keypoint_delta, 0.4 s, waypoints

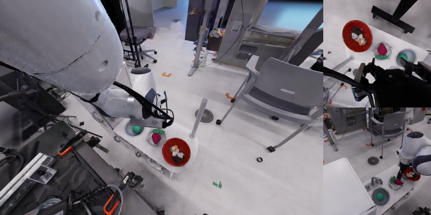R -73 545 310, 2 100 -6, -99 3 16, 87. Camera 719, -4 77 63, 100 5 0

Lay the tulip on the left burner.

R502501501505500501496501501
